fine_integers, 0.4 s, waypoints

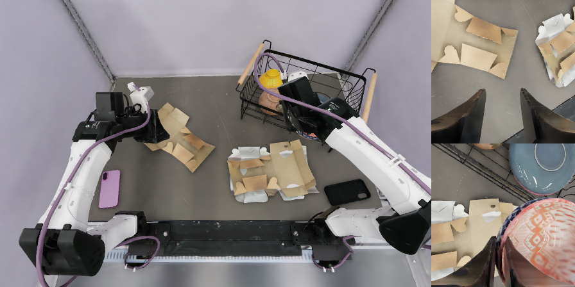R 303 -204 250, 70 -14 -70, 4 -97 23, 10. L 275 217 226, 55 -50 -66, -35 -86 36, 41. Camera -109 19 850, 48 3 -87, 0 -100 -4
30262,-20392,24997,27189,1869,11058,1033,27543,21704,22601,24801,-2859,9136,4057

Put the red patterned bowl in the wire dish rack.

45361,-29063,24461,26600,-674,9870,0,38923,32790,19435,23820,-5736,8778,4006
